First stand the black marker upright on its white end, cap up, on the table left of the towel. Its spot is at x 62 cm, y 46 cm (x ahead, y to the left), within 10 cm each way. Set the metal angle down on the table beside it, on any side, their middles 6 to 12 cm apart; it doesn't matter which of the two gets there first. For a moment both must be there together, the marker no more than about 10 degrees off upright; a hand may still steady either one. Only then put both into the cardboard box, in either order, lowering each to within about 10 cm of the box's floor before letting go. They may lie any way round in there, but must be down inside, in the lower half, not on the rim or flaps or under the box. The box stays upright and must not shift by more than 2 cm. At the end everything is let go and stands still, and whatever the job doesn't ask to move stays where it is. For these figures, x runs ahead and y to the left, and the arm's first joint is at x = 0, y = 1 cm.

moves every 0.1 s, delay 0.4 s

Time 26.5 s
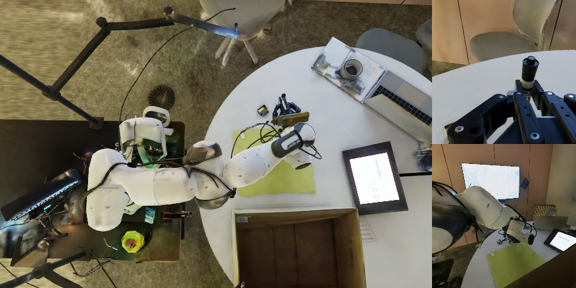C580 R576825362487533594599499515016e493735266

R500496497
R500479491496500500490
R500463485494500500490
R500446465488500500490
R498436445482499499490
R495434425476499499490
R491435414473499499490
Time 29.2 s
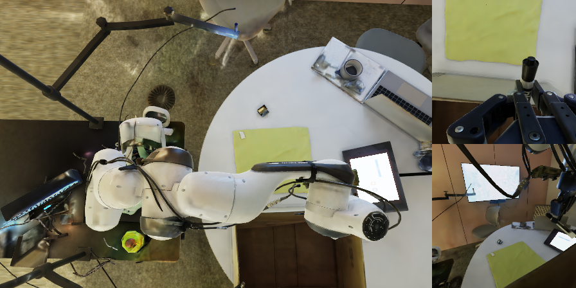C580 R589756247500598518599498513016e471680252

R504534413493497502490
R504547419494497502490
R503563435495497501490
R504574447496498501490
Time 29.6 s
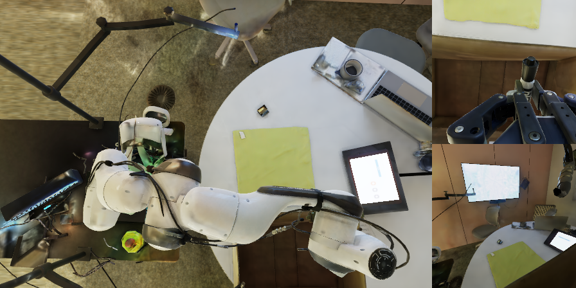C580 R590756219501600508599498512016e474685245

R502583464497498501490
R500586476497498501490
R498587485
R495588490
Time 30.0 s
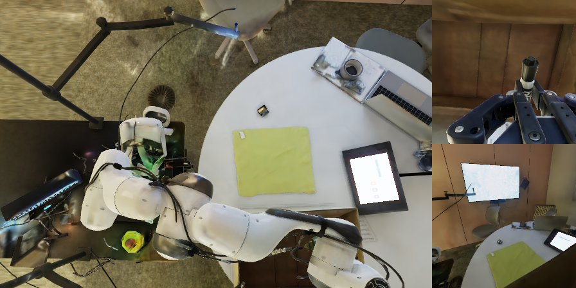C580 R591771197500600503599499512016e480695238

R493584493
R493581495
R494567496
R495554496
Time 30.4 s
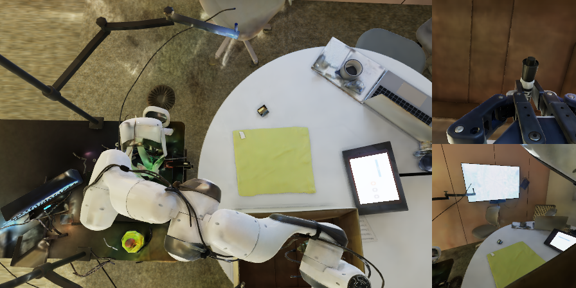C580 R593798191500600500599500513016e485706235

R498536496
R500523496503499499490
R501509496503499499490
R500502495503499499490
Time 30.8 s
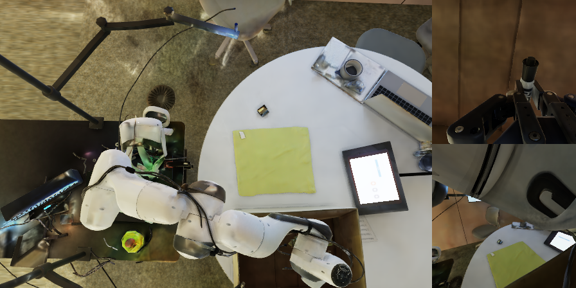C580 R592824190499600498599501513016e488717234

R500498495503499499490
R499497495503499499490
R498497495503499499490
R497498495503499499490
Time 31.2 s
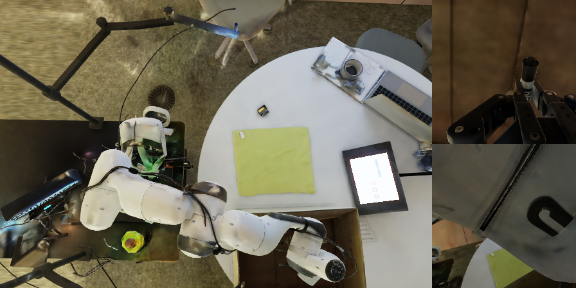C580 R592833190498600498599502514016e490723234

R497499496503500499540
R497499497502500500540
R498498500501500500540
R499498502500500500536
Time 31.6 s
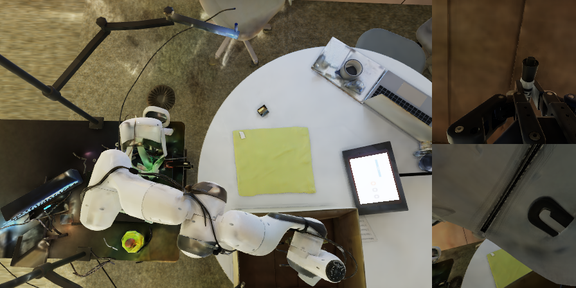C580 R592833190499600498599501514016e490723233

R499498503500500500528
R499498503500500500519
R499498501500500501510
R498498501
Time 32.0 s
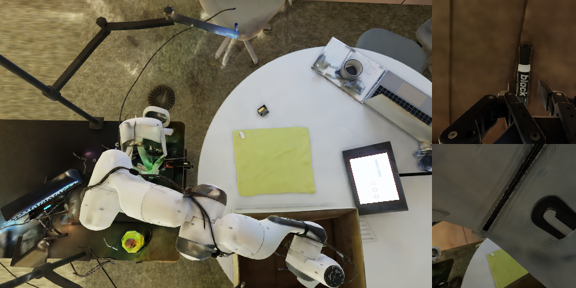C580 R592833188500600500599500514043e489723232

R498498500
R498499500
R498499501
R498499501
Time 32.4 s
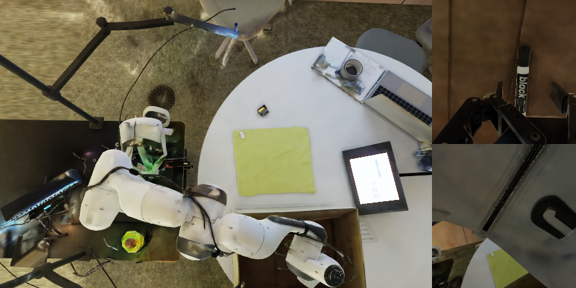C580 R592833189500600500599500514062e489723232

R497500500
R498500500
R498500499
hold
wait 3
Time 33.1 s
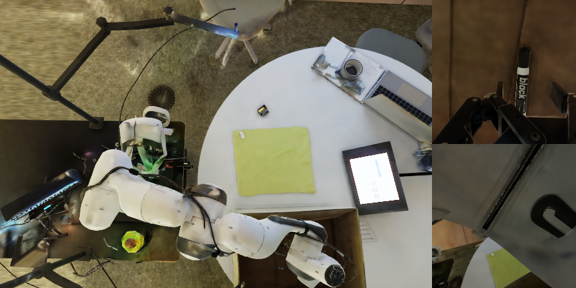C580 R592833190500600501599500514062e489723232

hold
hold
hold
R500489500500500500512
R500479500500500500512
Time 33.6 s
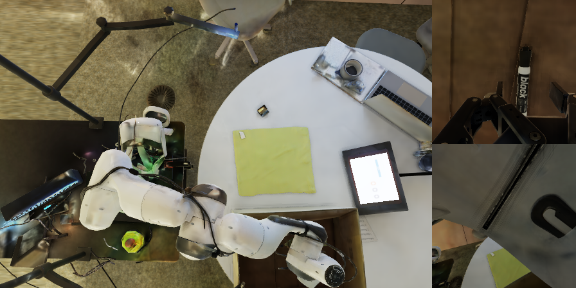C580 R591833189499600500599501514062e489723232

R500458500500500500510
R499441500
R497424501
R495413502
R492409508
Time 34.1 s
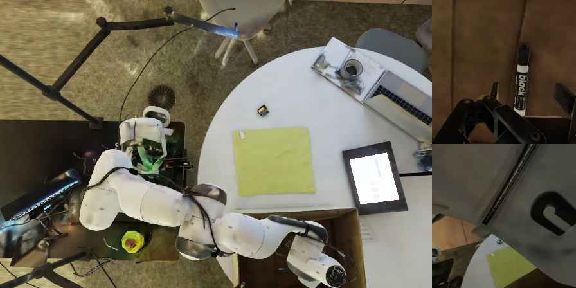C580 R592830189499600500599500514073e489721232

R490410513
R487417526
R484424537499499501500
R481439554498498501500
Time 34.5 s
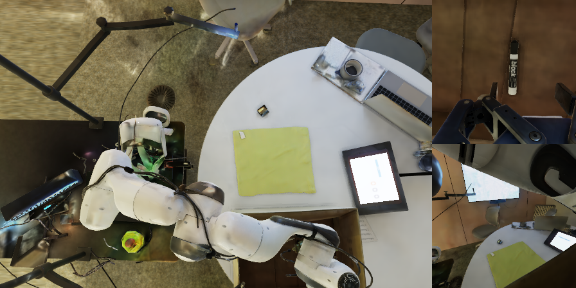C580 R594803189500600501599500514074e486709234

R477451566498498501500
R474469577498498502500
R471482583498498502500
R470495584498497501500
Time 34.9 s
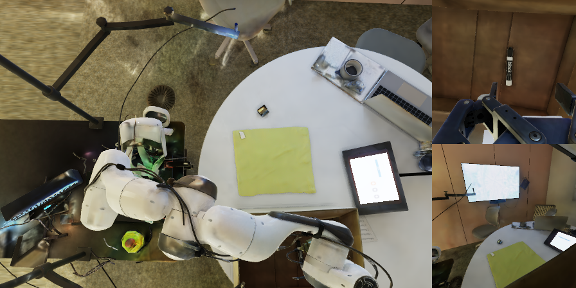C580 R592780197501600502599499516074e481696238

R472502584498497500500
R473508583498496498500
R475510583498496498500
R476513583498495497500
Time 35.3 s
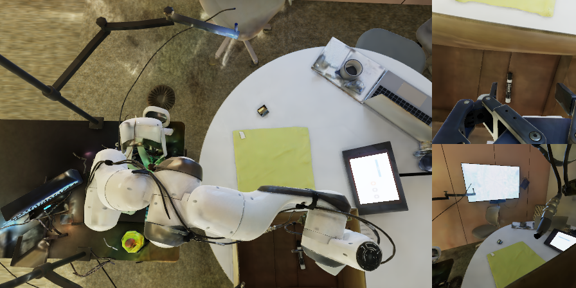C580 R587768221499600502598501519074e473683248

R478515582498494497500
R479518581498493497500
R481520580498493497500
R482524579498492497500
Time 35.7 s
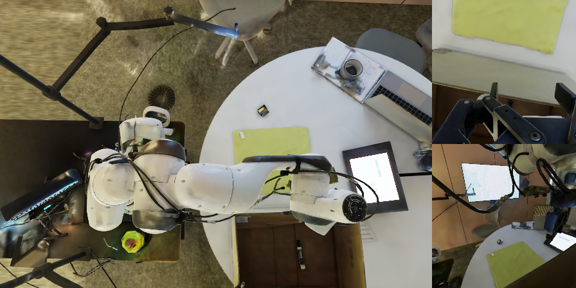C580 R580770248497600502597502523074e466675257

R484526579498492497500
R485530578498491496500
R487533578498490496500
R490537577498490496500
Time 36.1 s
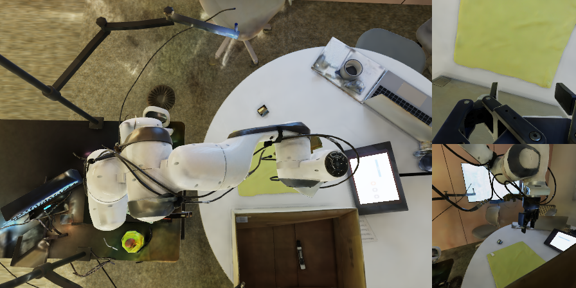C580 R573775275497600502595503530074e461672264

R492540578499490497500
R494543578499490497500
R496544579500489497500
R498543581500489497500
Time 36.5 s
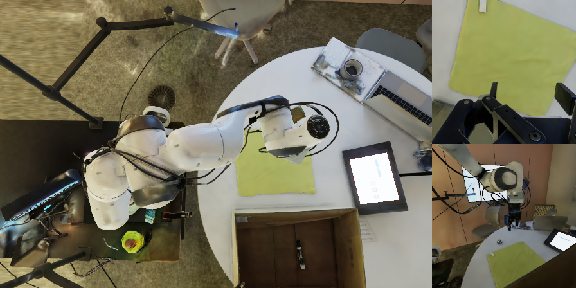C580 R565783300497600501592502540074e460673271

R500542583500489496500
R503546577500491496500
R504551571500492497500
R509556551500494497500
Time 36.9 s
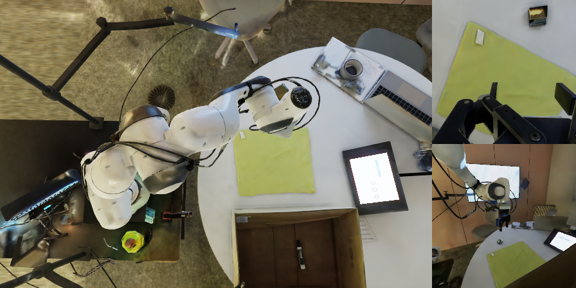C580 R557796326497600500586503551074e463678280

R513559534501497497500
R517552519501499497500
R518543511501500497500
R517526509501500497500
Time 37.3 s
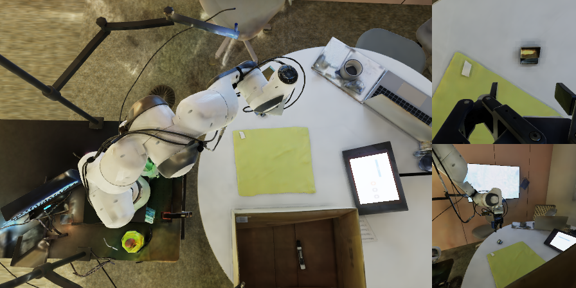C580 R553807345497600499581503558074e466685288

R516513508501500496500
R515505508501500496500
R514502507501500496500
R513503507501500497500
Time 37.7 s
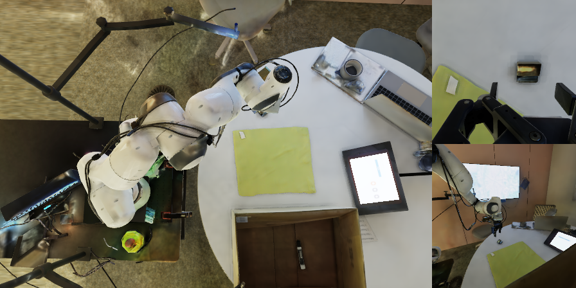C580 R553821349497600499580504560074e471694293

R511504506501500497500
R509505506
R506505504
R503504504
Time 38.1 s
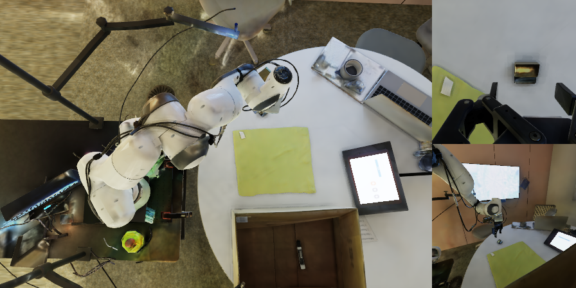C580 R554822350498600499580502560074e472696293

R501502503
hold
hold
R499498499
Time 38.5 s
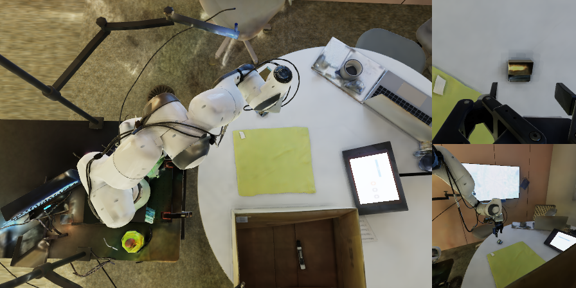C580 R557824351500600499580501560074e473697293

R499498499
R498499499
R498499499
R498499499
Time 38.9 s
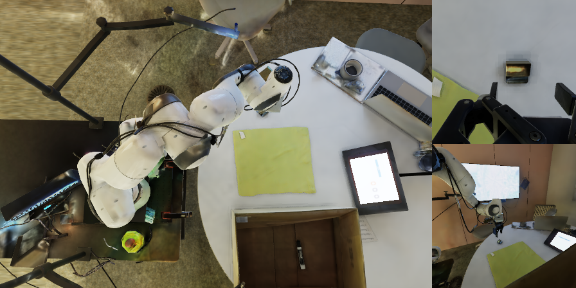C580 R557824352500600500580500560074e473698293

R498499499
R498499499
R498499499
R498499499
R499499499
R498499499
R499499499
R499499499
R499505498
R499512498
R499525497
R501538498
R504544499
R506546500
R508540501
R510532502
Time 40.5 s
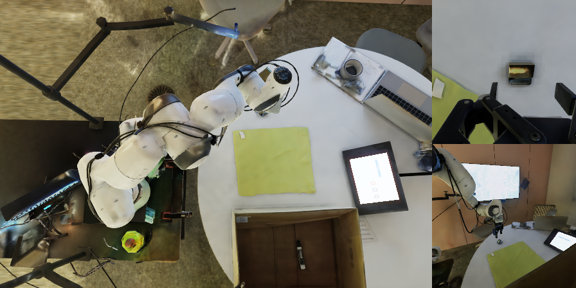C580 R556826351499600499580501560074e474699294

R512524503
R512519503
R512513503
R511510503
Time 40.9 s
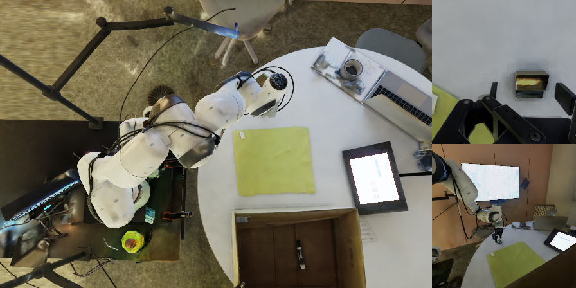C580 R554838350498600499580502560074e476704295

R511507502
R510506502
R509506501
R506505501
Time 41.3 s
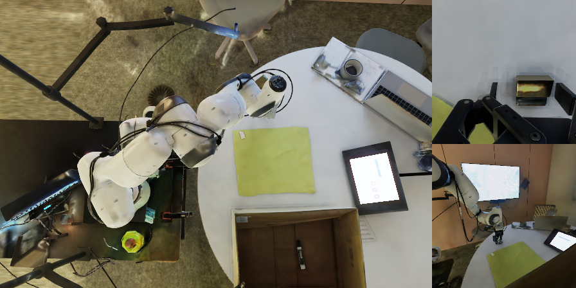C580 R554842350498600499580502560074e477707296

R503503501
R500501502
hold
hold
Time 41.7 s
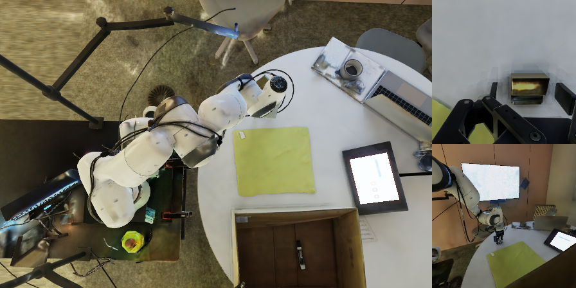C580 R557843350499600500580501560074e478709296

hold
R499499498
R499499498
R499499499
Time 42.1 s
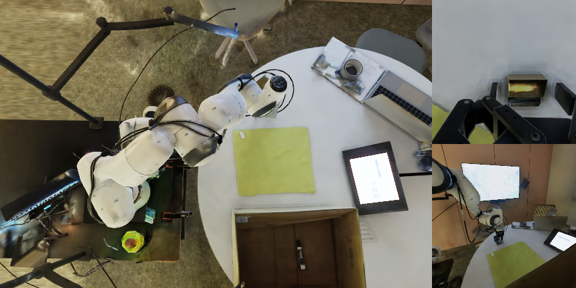C580 R557844351500600500580500560074e478710296

R499499499
R498499499
R498499499
R498499499
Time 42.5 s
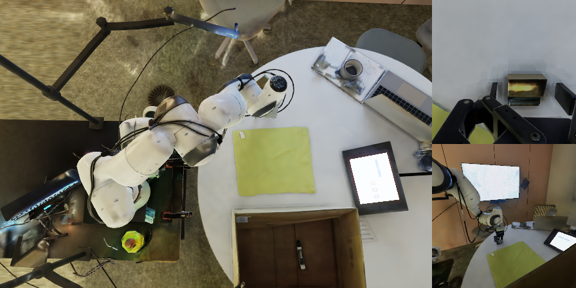C580 R557844351500600499580500560074e478710297

R498499499
R498499499
R498499499
R498499499
R498499499
hold
hold
R499498500
R499498501
R499498501
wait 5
R500501501500500500460
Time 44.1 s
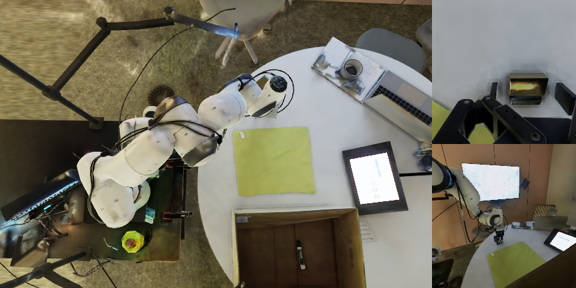C580 R557844351500600499580500560074e478710296

R500500501500500500460
R500500501500500500460
R501500501500500500460
R501500500500500500460
R501501500500500500460
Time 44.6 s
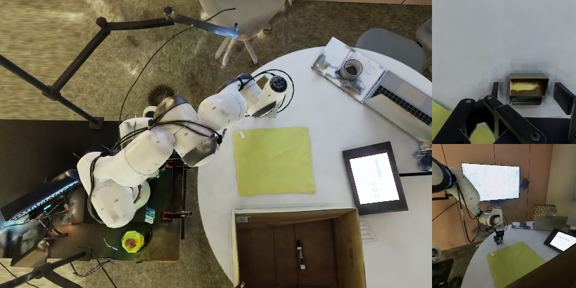C580 R557844351500600499580500560062e478709296

R500502500500500500460
R500502500500500500460
hold
hold
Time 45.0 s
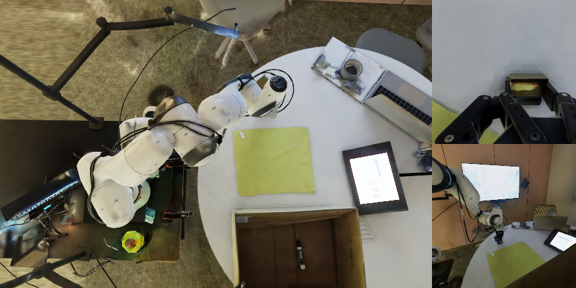C580 R557843351500600500580500560044e478709296

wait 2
R501494500
R501488500
R501472495500502500490
R502457491500504500490
R502442472500511501490
R501433454499518502490
R501430437498525502490
R499430427498529502490
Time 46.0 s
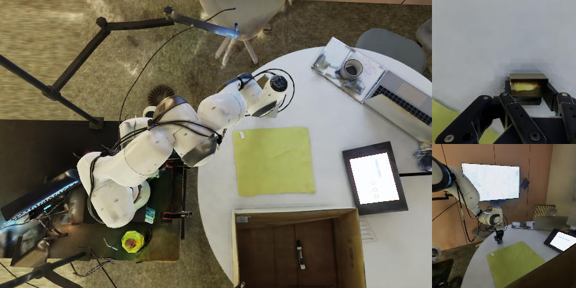C580 R558841351501600500580499560044e477707296

R497433425498531502490
R495435425498532502490
R494436427499532502490
R494436430499532501490
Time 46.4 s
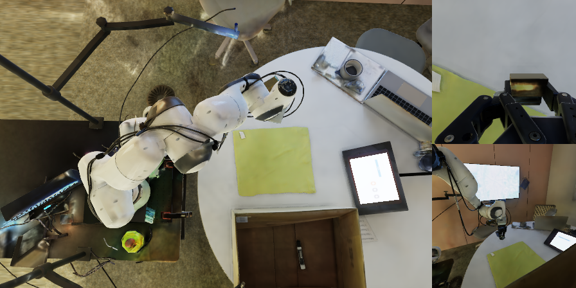C580 R562825340501600501589499546044e474696290

R495436431499532501490
R496437432499532501490
R497438431500532501490
R498440431500531501490
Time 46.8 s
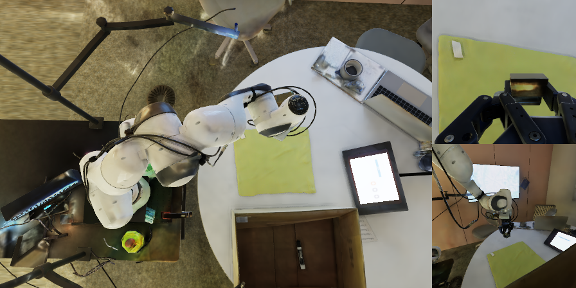C580 R565806318500600501598499517044e467683281

R500445428500530501490
R501448427500529501490
R502454425501528501490
R504458424501527502490
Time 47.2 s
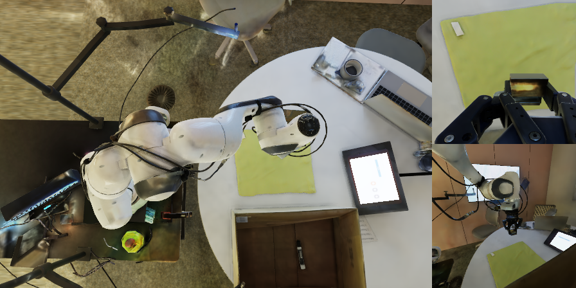C580 R567789297501600500599499487044e460673273

R506464423501525502490
R509467422500523501490
R511473420500520501490
R513477420500519501490
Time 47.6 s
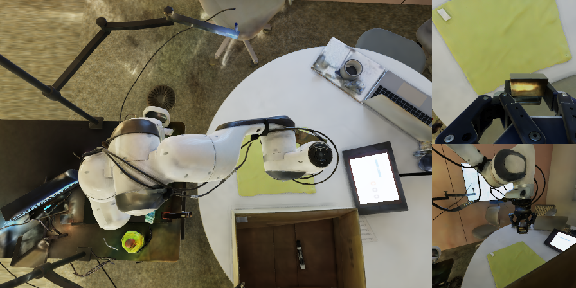C580 R568775273501600500592499460044e455668266

R514483418500517501490
R517488417500515501490
R519496415499512502490
R521500415499510502490
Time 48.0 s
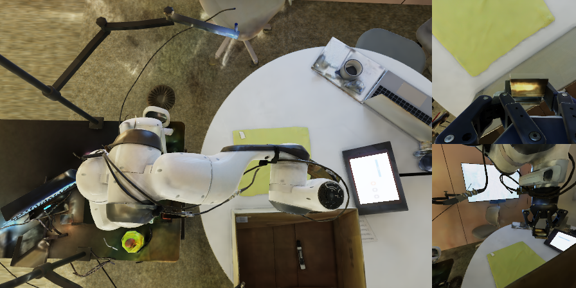C580 R570766248501600500582500442044e454667260

R522510415499510502490
R523517416499509502490
R522532422499508502490
R522544428499507502490
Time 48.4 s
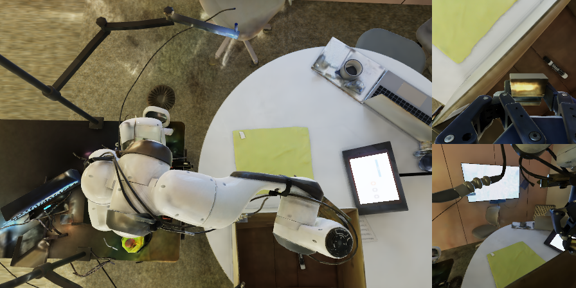C580 R571763222501600501572500430044e458670254

R520560442499506502490
R520571453499505501490
R519580469498503500490
R518585480
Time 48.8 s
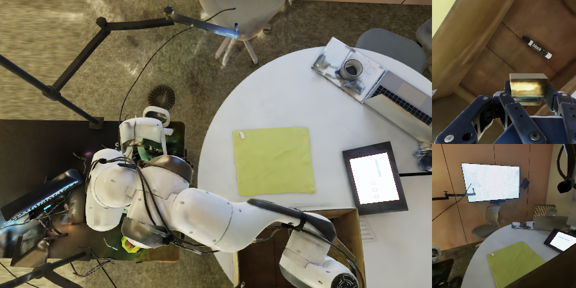C580 R574769197501600501565500424044e467678247

R516586490
R514585495
R513580496
R513576496
